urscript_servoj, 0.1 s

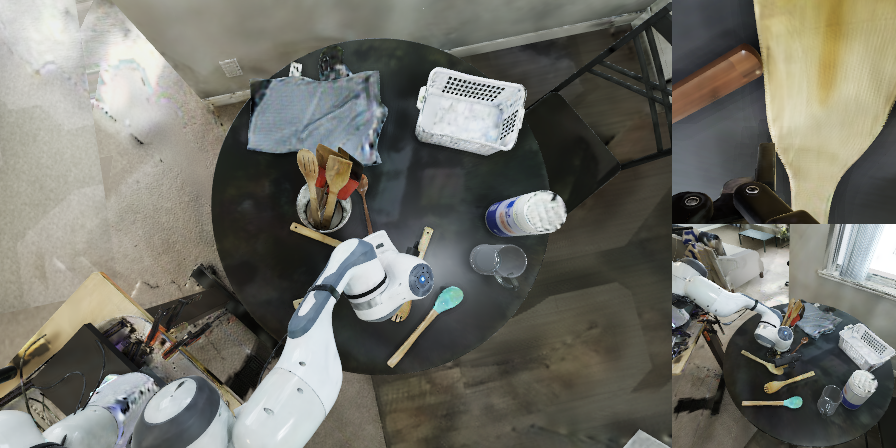R joints -39 74 27 -67 -14 121 -127, 645 -186 22, -13 32 -94, -94 -34 2, 69. Camera 620 -129 1005, 6 5 -100, 66 -75 0
servoj([-0.6808, 1.2954, 0.4739, -1.1617, -0.2431, 2.1170, -2.2203])
rq_move(54)

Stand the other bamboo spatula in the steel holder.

servoj([-0.6662, 1.3395, 0.4738, -1.0996, -0.2423, 2.1226, -2.2299])
rq_move(53)
